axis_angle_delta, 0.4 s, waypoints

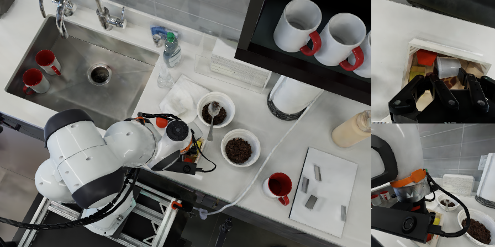R 248 -165 39, 0 0 -100, -25 97 0, 40. Camera -8 -307 1401, 27 12 -96, 41 -91 0

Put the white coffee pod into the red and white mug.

position: 0.1 -1.4 12.5; rotation: -0.68 0.72 -0.09 0.2; gripper: 0.0
